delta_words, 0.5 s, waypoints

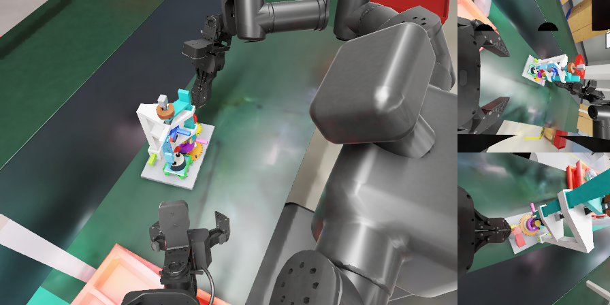R -95 775 656, -25 89 -40, -83 2 56, 0. L -86 696 255, -8 71 70, 99 0 12, 108. Camera 886, 0 85 52, 100 0 0

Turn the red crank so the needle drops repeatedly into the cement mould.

R left 17 up 6 away 7 tipaway 1 tipleft 1 L right 0
